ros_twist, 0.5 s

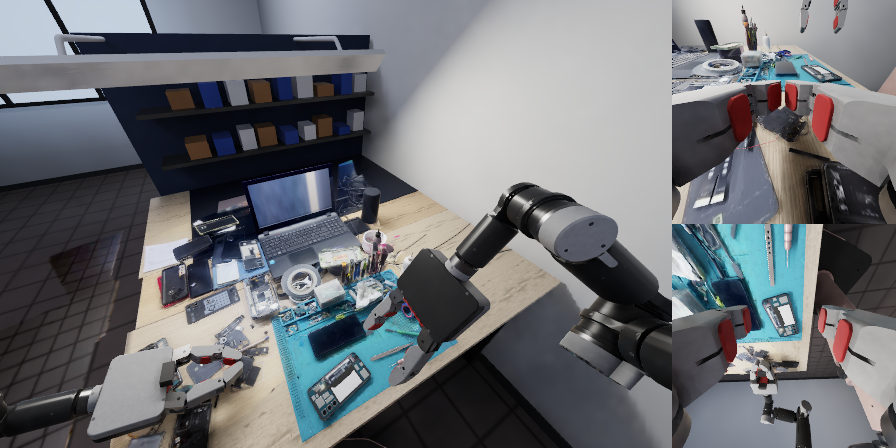R 308 -112 126, -14 42 -90, -96 -29 1, 106. L 317 239 50, 34 -90 -29, -94 -34 -3, 13. Base. Camera 77 1 691, 78 -1 -62, -2 -100 0

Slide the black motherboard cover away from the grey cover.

right_twist: {linear: {x: 0.000, y: 0.000, z: 0.000}, angular: {x: 0.00, y: 0.00, z: 0.00}}
right_gripper: {position: 0.106}
left_twist: {linear: {x: 0.000, y: 0.001, z: -0.003}, angular: {x: 0.00, y: 0.00, z: 0.01}}
left_gripper: {position: 0.012}
cmd_vel: {linear: {x: 0.000, y: 0.000}, angular: {z: 0.000}}
